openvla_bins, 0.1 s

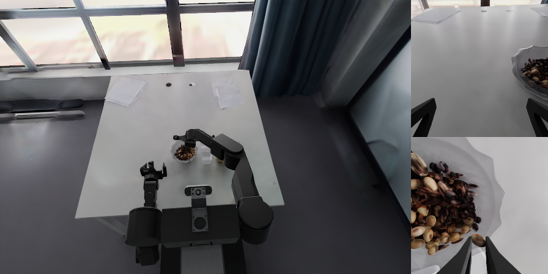R -105 35 1451, -15 24 96, 6 -96 26, 15. L -301 165 1323, -6 -59 80, 100 -3 6, 99. Camera 1321, 0 -55 -83

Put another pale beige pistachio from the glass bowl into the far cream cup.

139 126 127 123 135 141 24 128 128 128 128 128 128 253
